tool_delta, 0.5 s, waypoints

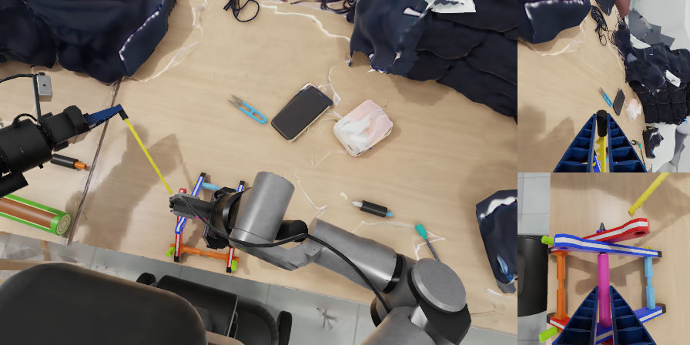R -104 822 83, -41 91 8, 20 1 98, 13. L -308 747 305, 70 42 58, 53 -84 -3, 13. Camera 911, 0 98 22, 100 0 0

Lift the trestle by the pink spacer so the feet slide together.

R505501496499501499487 L500499500500500500487
